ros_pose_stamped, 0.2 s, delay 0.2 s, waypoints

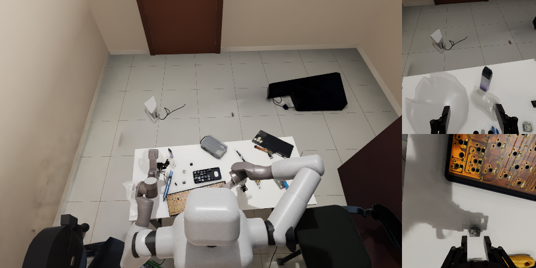R 310 -219 35, 7 -20 -98, 94 35 0, 26. L 472 243 131, 82 -10 -57, -12 -99 -1, 70. Camera -116 24 1296, 54 -2 -84, -8 -100 -2
right_pose: {position: {x: 0.3096, y: -0.2193, z: 0.0350}, orientation: {x: 0.566, y: 0.817, z: -0.063, w: 0.087}}
right_gripper: {position: 0.0255}
left_pose: {position: {x: 0.4722, y: 0.2426, z: 0.1313}, orientation: {x: 0.884, y: -0.058, z: 0.464, w: 0.024}}
left_gripper: {position: 0.0702}

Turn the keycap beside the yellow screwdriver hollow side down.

right_pose: {position: {x: 0.3078, y: -0.2171, z: 0.0350}, orientation: {x: 0.568, y: 0.817, z: -0.063, w: 0.084}}
right_gripper: {position: 0.0243}
